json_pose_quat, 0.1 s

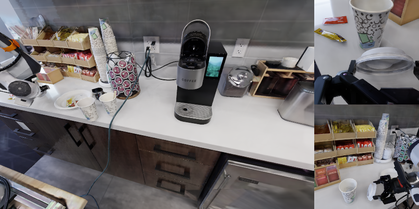R 491 389 72, 47 76 -45, 85 -52 1, 88. Camera 57 -590 495, 75 26 -61, 31 -95 -3
{"arm": {"position": [0.491, 0.389, 0.072], "rotation": [0.254, -0.742, -0.418, -0.459], "gripper": 0.088}}

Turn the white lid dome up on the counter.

{"arm": {"position": [0.488, 0.387, 0.075], "rotation": [0.257, -0.743, -0.418, -0.455]}}
